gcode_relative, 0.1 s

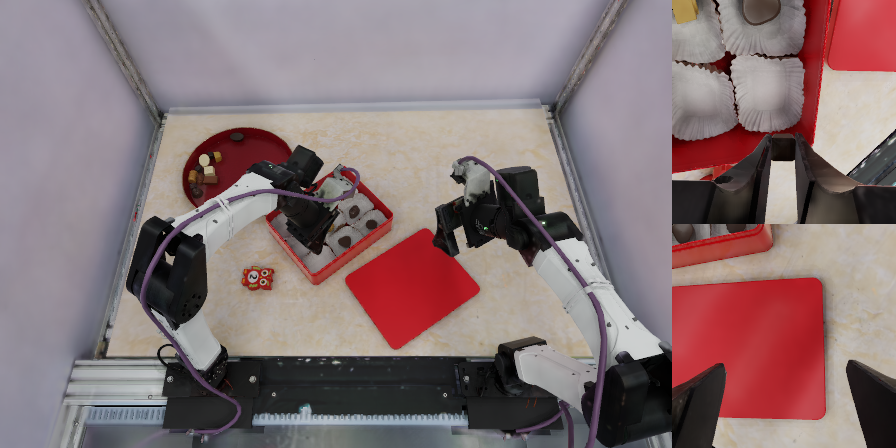R 266 -197 167, 53 46 -71, 54 -83 -14, 88. L 268 89 101, 2 -41 -91, -75 -61 26, 17. Camera -158 16 959, 49 3 -87, 1 -100 -3

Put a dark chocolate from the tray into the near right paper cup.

T1 G91 G1 X0.0 Y0.0 Z0.0 A0.0 B0.0 C0.0 S89.0
T2 G91 G1 X-0.7 Y-0.2 Z-2.2 A0.0 B0.0 C0.0 S9.9
